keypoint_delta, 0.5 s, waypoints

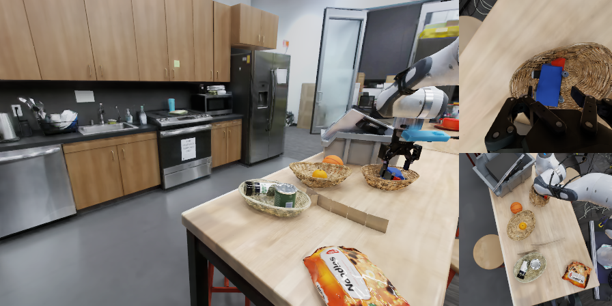R 668 334 822, 0 100 0, -100 0 4, 79. Camera 403, 0 32 95, 100 -1 0

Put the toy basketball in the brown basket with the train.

R451461536489501567510501432
